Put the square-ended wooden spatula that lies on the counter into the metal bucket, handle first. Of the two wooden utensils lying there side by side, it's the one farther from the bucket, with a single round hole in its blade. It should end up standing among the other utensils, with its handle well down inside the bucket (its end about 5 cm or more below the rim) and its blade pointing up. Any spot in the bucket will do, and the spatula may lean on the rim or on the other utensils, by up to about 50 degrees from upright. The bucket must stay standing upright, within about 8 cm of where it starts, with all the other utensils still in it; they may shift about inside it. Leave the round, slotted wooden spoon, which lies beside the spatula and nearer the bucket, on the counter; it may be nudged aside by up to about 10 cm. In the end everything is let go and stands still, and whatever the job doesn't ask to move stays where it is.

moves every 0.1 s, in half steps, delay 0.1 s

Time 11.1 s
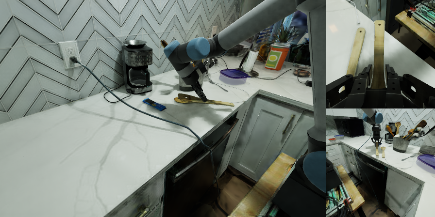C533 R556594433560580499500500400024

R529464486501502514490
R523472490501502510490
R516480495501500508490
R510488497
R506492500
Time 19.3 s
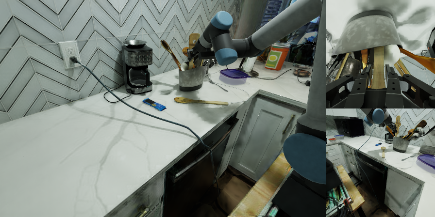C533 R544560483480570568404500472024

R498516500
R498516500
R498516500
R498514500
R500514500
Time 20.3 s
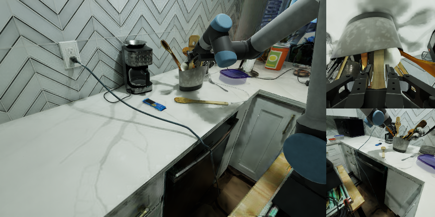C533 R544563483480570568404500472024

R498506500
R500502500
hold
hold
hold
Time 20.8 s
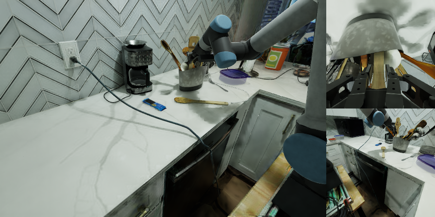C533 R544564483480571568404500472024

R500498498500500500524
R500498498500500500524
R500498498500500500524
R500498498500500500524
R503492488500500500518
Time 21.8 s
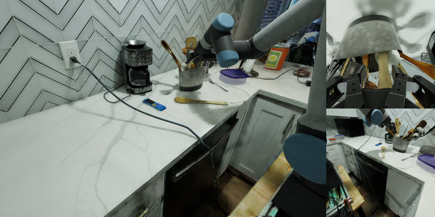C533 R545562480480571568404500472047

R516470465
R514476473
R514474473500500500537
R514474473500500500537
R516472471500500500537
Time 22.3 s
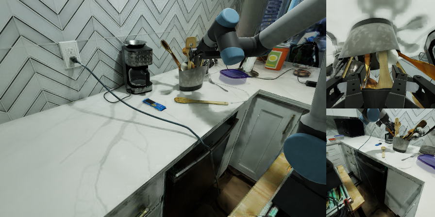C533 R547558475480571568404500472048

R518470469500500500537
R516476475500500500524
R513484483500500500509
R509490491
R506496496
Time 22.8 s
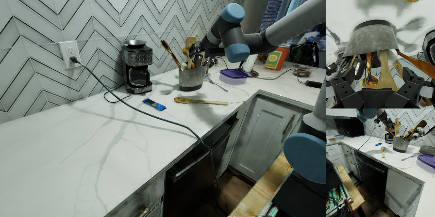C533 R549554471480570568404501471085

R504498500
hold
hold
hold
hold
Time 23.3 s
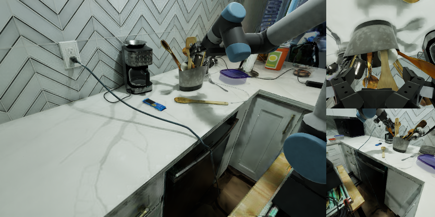C533 R549553471480570568404501471085

hold
hold
hold
hold
hold
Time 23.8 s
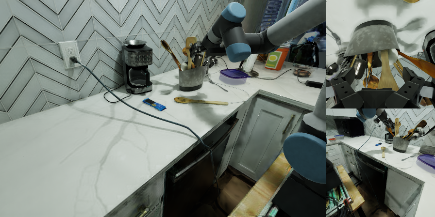C533 R549553471480570568404500471085

hold
hold
hold
hold
hold
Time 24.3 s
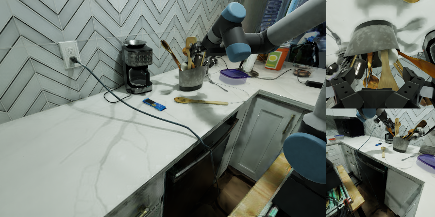C533 R549553471480570568404500471085

done
